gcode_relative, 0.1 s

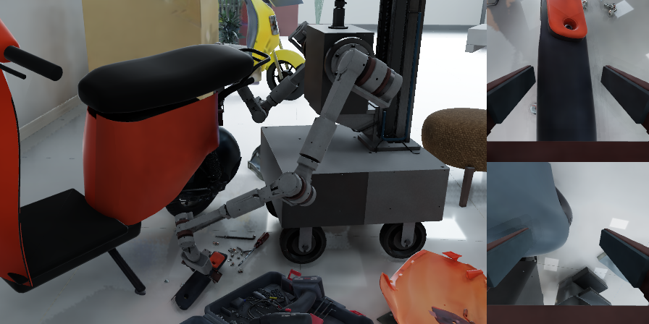R 390 -398 382, -1 -1 -100, -1 -100 1, 78. L 489 277 41, -18 -63 -75, -81 52 -25, 77. Camera 524 1833 1016, -10 -93 -34, -99 11 0

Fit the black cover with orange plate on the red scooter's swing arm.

T2 G91 G1 X-0.3 Y-0.6 Z-1.7 A0.0 B0.0 C0.0 S78.2
